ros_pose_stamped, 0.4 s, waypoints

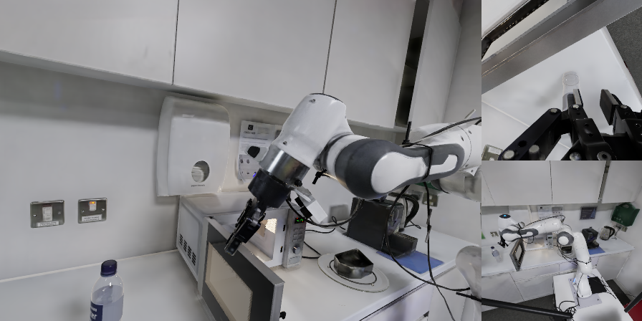R 260 728 299, 24 37 -90, -84 54 -1, 27. Camera -132 956 520, 86 -50 -11, -49 -87 10
pose: {position: {x: 0.2604, y: 0.7283, z: 0.2987}, orientation: {x: -0.466, y: 0.856, z: 0.105, w: 0.200}}
gripper: {position: 0.0267}

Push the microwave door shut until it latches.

pose: {position: {x: 0.2598, y: 0.7254, z: 0.2572}, orientation: {x: -0.466, y: 0.856, z: 0.106, w: 0.199}}
gripper: {position: 0.0000}
